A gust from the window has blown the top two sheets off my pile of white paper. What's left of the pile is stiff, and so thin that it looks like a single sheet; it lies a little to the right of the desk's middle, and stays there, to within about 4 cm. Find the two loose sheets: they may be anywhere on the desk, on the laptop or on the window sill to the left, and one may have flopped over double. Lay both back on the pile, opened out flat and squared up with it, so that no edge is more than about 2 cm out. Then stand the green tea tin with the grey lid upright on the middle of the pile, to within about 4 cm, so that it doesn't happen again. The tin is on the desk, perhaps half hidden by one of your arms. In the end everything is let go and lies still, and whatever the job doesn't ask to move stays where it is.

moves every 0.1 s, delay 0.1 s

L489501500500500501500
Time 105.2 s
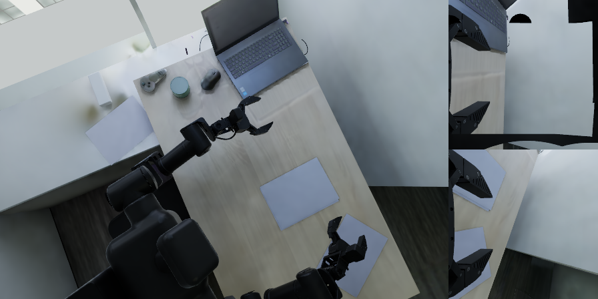C584 R631809211552558562576501435108e529793134 L551810328587526542544500410108e423806254

L477501501499499502500
L467502502499499503494
L463502502499499503494e460492509
L461503503499498503495e456490511
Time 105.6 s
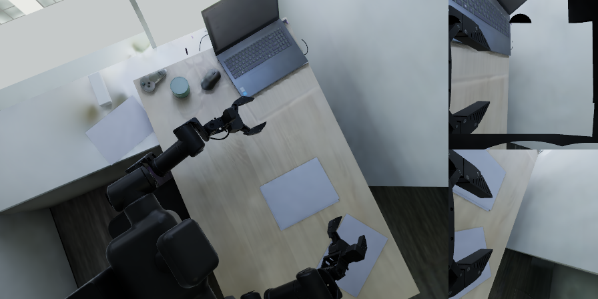C584 R631809211552558562576501435108e529793134 L542810328586529542544500410106e417806253

L474503503500499503500
L475503500499499502495
L468501501499499503500
L461503502499499504500e466488499
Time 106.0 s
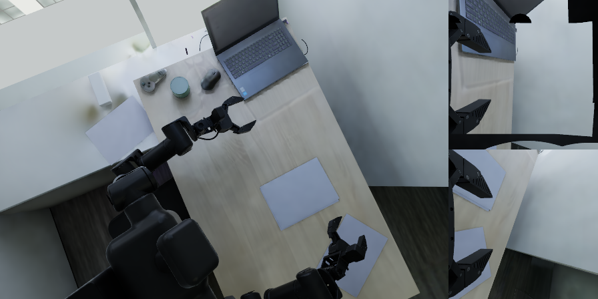C584 R631809211552558562576501435108e529793134 L528812329584533543546500411100e404802255

L475501502e474489504
L474502503500499502495
L468501501498499502500
L462502502499498503500
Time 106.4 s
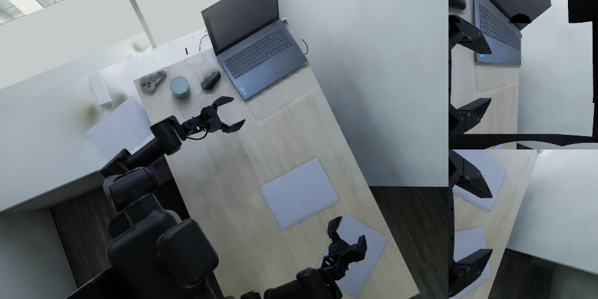C584 R631809211552558562576501435108e529793134 L516812329582537543547500412096e394798254

L475502502499499503500
L475502500499499502495e479487497
L468500501499499502500e474483495
L461504503499498504500
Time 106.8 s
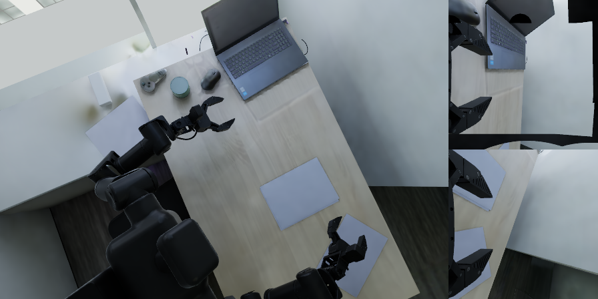C584 R631809211552558562576501435108e529793134 L505813330580540544548499412091e386794250

L475501502
L475501501499499502500
L468501500498499502500
L461502503499499503500e476478489
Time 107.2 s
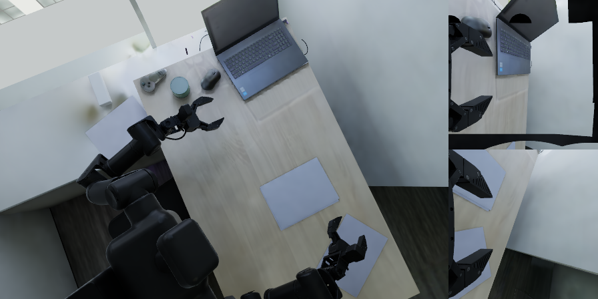C584 R631809211552558562576501435108e529793134 L493814330578544544549499413090e378788247

L475501502e481482496
L474502502499499503492
L468503501498498503492
L461503502499498504493
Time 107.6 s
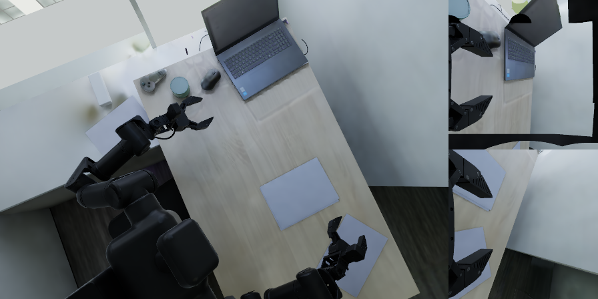C584 R631809211552558562576501435108e529793134 L483814331577546544550500413087e372782244

L475502501e485482493
L475501502499499502495e485480495
L467503501499499503500
L459504503498498504500
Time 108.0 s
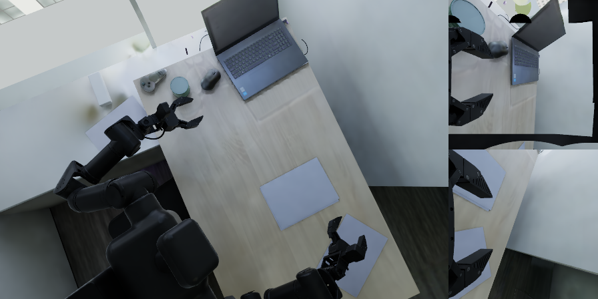C584 R631809211552558562576501435108e529793134 L470815331574550544551500414079e366775239

L473503502499499503500
L474502503499499502495
L468502501498499502500e487476493
L459504503498497504500e485470492
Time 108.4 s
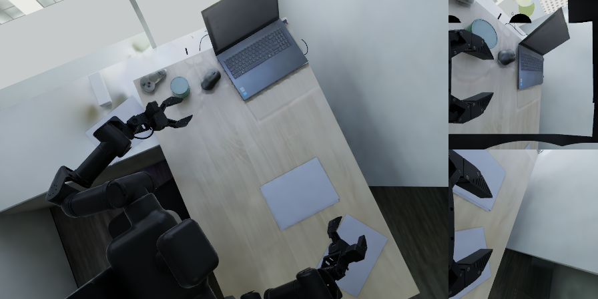C584 R631809211552558562576501435108e529793134 L460815331573552544552499415076e363769235

L472504502499499504500
L474503501499499502500
L468502502499499502500
L459504503498498504500e491475493
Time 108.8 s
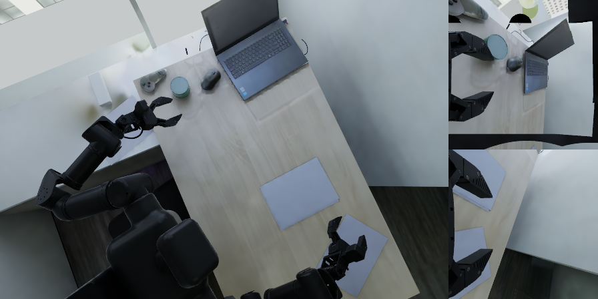C584 R631809211552558562576501435108e529793134 L447817331570556544553500415074e359760233

L473502502499498503500e491477500
L473503501499499503492
L468503501498499502492
L459503503498498503493
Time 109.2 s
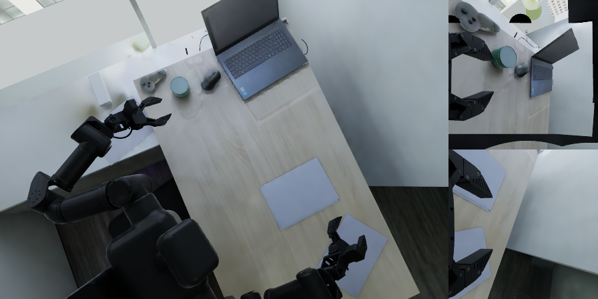C584 R631809211552558562576501435108e529793134 L435817332567560544554500416068e357753231

L473502502e495481500
L474502502499499503495e494479502
L468504500498499503500
L460503502498498503500
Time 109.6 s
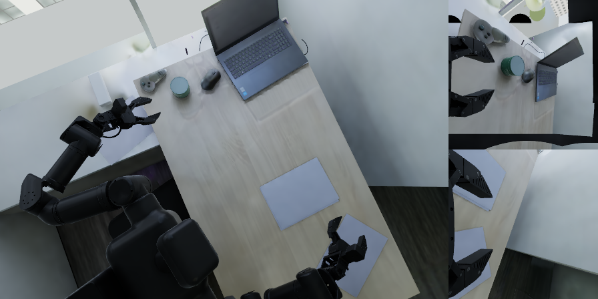C584 R631809211552558562576501435108e529793134 L423818332565563543555500417063e355747230

L473502502499498502500
L473501502499499503495e497484503
L468501501499499503495e496481504
L459504502498498504500
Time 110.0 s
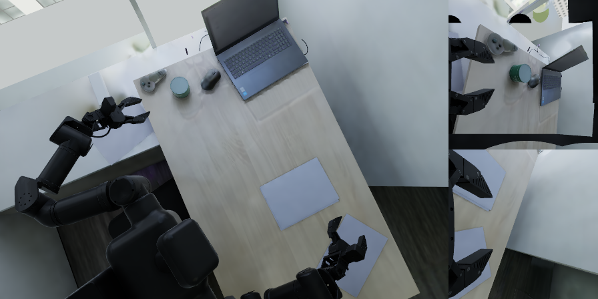C584 R631809211552558562576501435108e529793134 L411819333562565543557500418059e355743230

L474503501
L474501502499499502495
L469501501498499502500e498488505
L460502503498498503500e497486507
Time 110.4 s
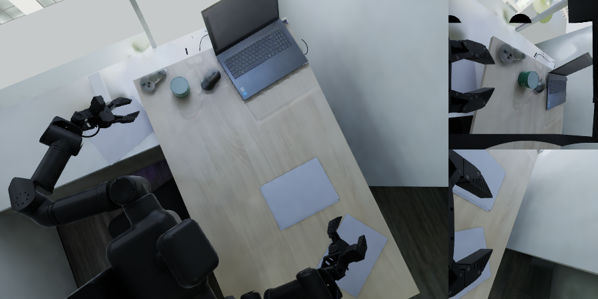C584 R631809211552558562576501435108e529793134 L400819333560568543558500419054e354739230

L474503501499500503500
L474503501499499503500
L469502500498499502500
L460503502498498503500
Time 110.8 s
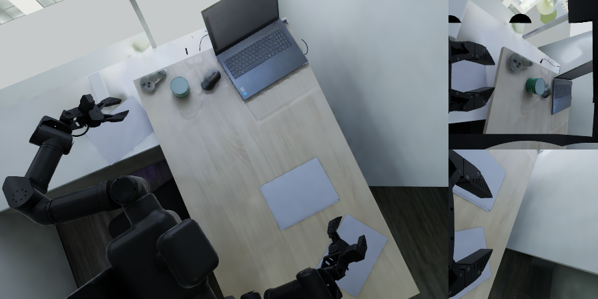C584 R631809211552558562576501435108e529793134 L388820333557571542559500419053e353736233

L474502502
L476505502499499502492e498495509
L471510502498499503492e498498512
L467513500497499504494
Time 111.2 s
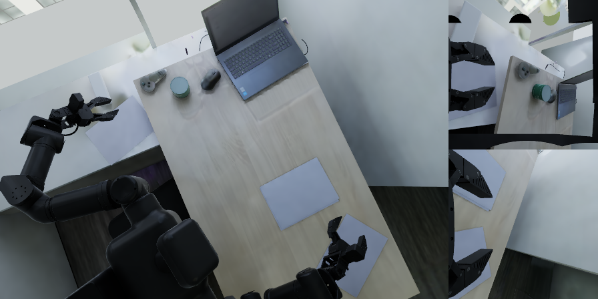C584 R631809211552558562576501435108e529793134 L376823334554574541560500420048e353736235

L473518500497499503493
L476525501498498503495
L481524500498498502500
L486527500498499502494
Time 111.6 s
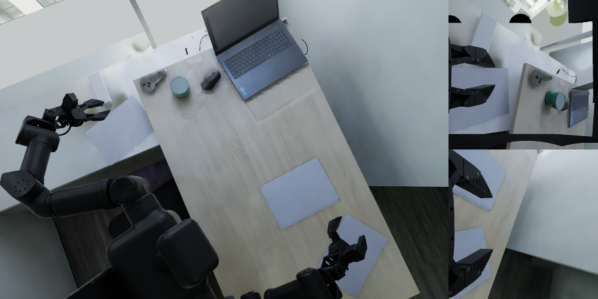C584 R631809211552558562576501435108e529793134 L366831334550577540562500422042e353740239

L490532501498499502495
L492534500498499502500
L494522500
L496518501499499501495
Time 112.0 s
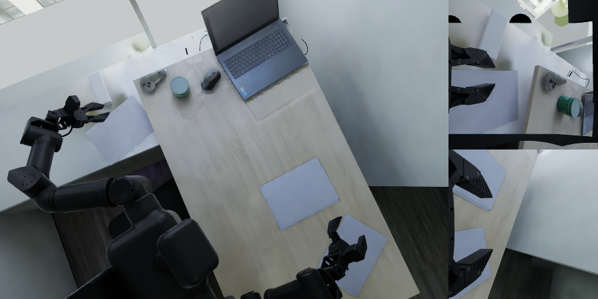C584 R631809211552558562576501435108e529793134 L363842334547580538562500422037e354746243

L495518501499499501495
L497518500
L497515500499499501500
L498512500
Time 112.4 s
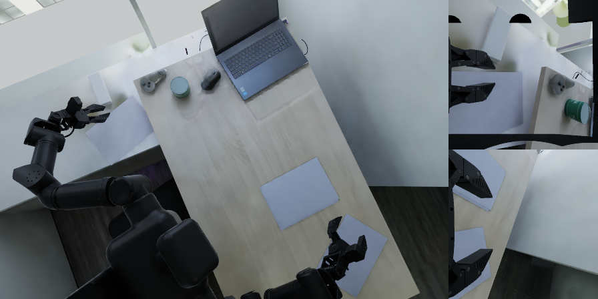C584 R631809211552558562576501435108e529793134 L361848334545581538563500423033e355750245

L498509501
L498509500
L499508500499500501500
L499508500
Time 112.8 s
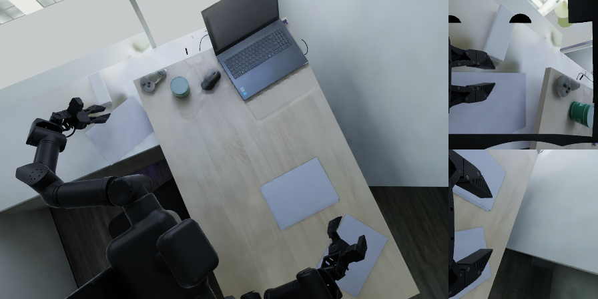C584 R631809211552558562576501435108e529793134 L360851334545581537564500423033e355753247

L499508500
L499506500
L500502500
hold
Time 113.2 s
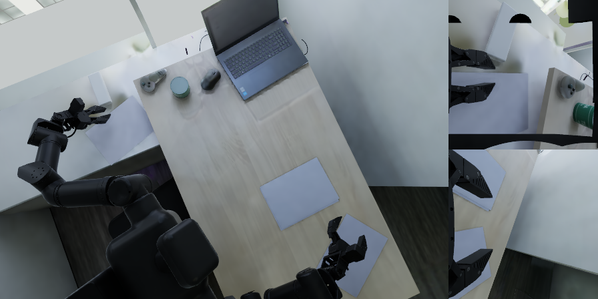C584 R631809211552558562576501435108e529793134 L359854334544582537564500423033e356754248

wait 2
L501503499
L500506498
L499506498
L498506499
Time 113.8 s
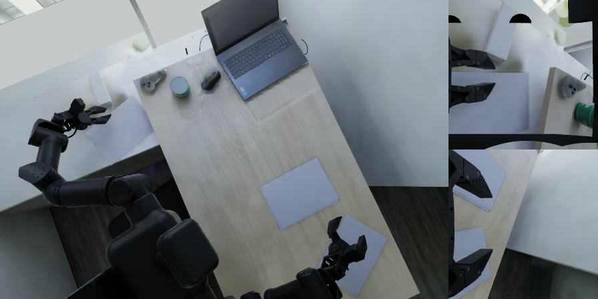C584 R631809211552558562576501435108e529793134 L359855334544582537564500423033e356755248

L498506499
L499505499
L499506498
L499507498
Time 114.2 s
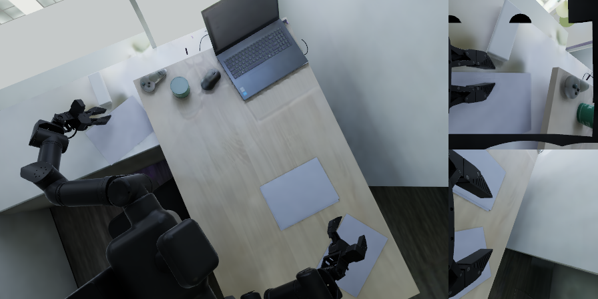C584 R631809211552558562576501435108e529793134 L359857333544582537564501423033e357757248

L499506498
L500505500
L500506500
L501507500
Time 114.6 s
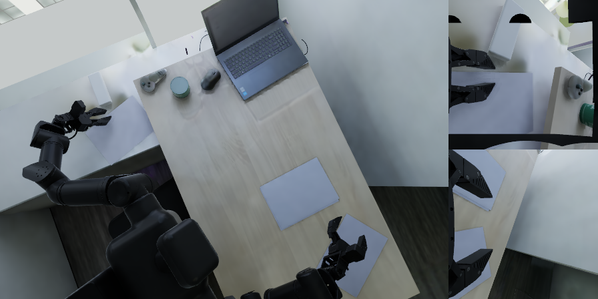C584 R631809211552558562576501435108e529793134 L358859333544582537564500423033e357759249

L500508500
L501507500
L500507500
L500507500
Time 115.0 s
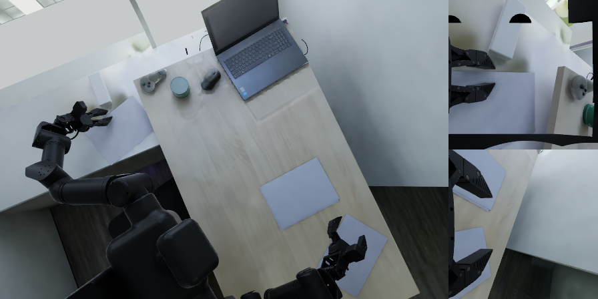C584 R631809211552558562576501435108e529793134 L358862333544582537564500423033e358760250

L500508500
L500500500
L500500500500500500500
L500500499
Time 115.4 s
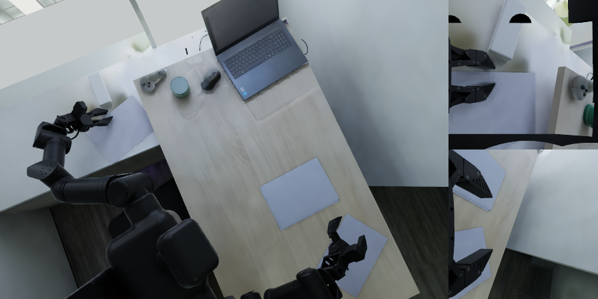C584 R631809211552558562576501435108e529793134 L358862333545581537563501423033e359762251

hold
L500500499
L500499499
L499499499500500500468
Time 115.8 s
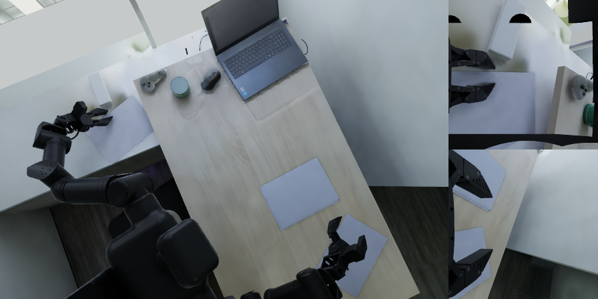C584 R631809211552558562576501435108e529793134 L359862333545581537563500422033e359762251

L498500500500500500468
L498500500500499500476
L500501499499500500493
L500501499500500500493
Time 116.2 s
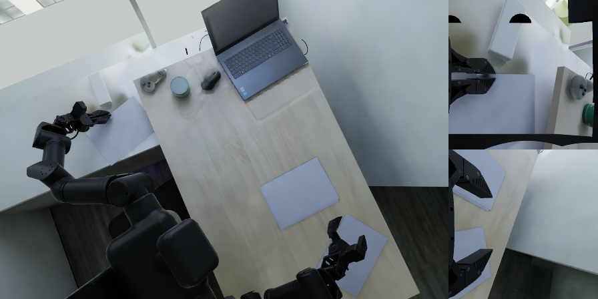C584 R631809211552558562576501435108e529793134 L358862333545581537563500423008e359762251

L500500499500500500493
hold
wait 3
L500489498
L500477496
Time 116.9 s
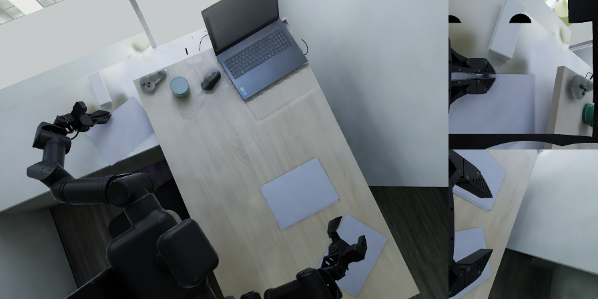C584 R631809211552558562576501435108e529793134 L359862333545581537563500423008e358760250

L499457495
L500444494
L500438495500500501493
L502439497500499501493
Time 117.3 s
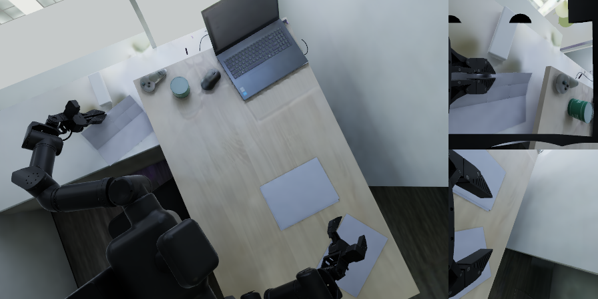C584 R631809211552558562576501435108e529793134 L358845330545581537564499423008e354747242

L502439498
L502439497501499501493
L502439497
L502439497501499501493
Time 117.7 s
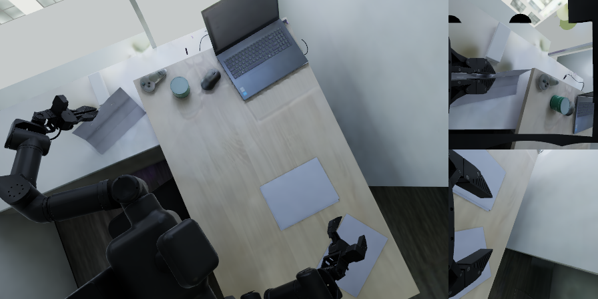C584 R631809211552558562576501435108e529793134 L359821328544581538566500425008e353729234

L502439498
L502439497500499500493
L502439498
L502440497501499501493
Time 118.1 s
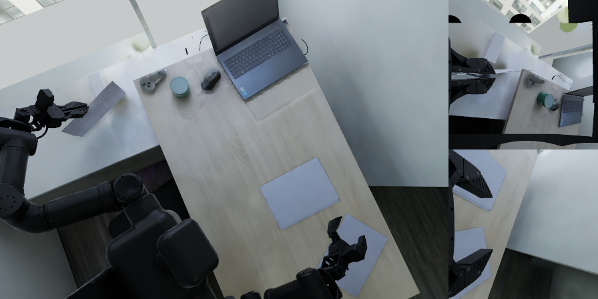C584 R631809211552558562576501435108e529793134 L360794326543581540569499427008e357711227

L502440498501499502493
L502440497500499501493e518463492
L501463499
L499488500
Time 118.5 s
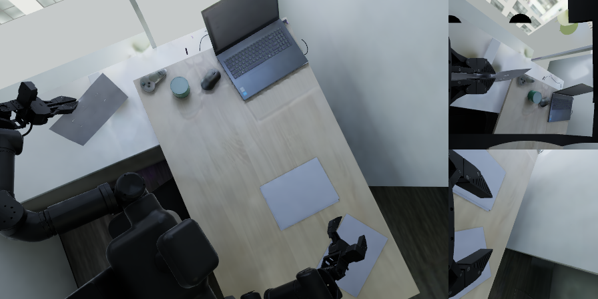C584 R631809211552558562576501435108e529793134 L360773325542581541570500429008e362700224

hold
hold
hold
hold
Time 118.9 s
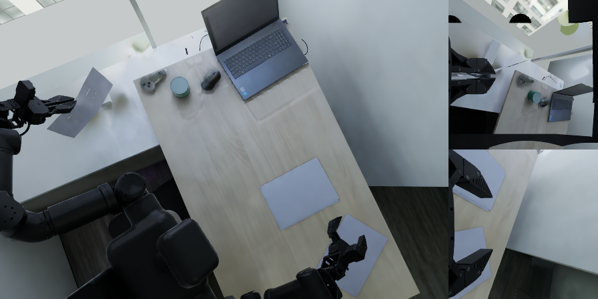C584 R631809211552558562576501435108e529793134 L360773325542581541570500429008e363699224

hold
hold
hold
hold
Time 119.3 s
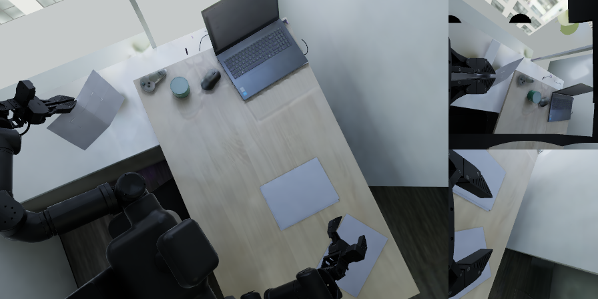C584 R631809211552558562576501435108e529793134 L360773325542581541570500428008e363699224

hold
hold
hold
hold
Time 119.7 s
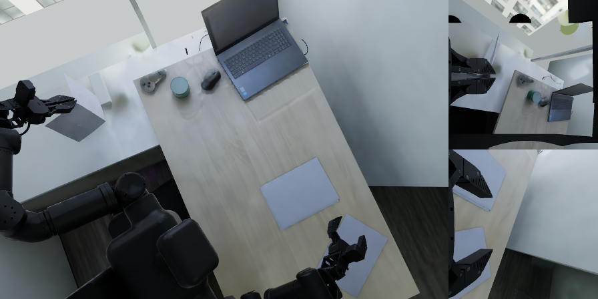C584 R631809211552558562576501435108e529793134 L360773325542581541570500428008e363699224

hold
hold
hold
hold
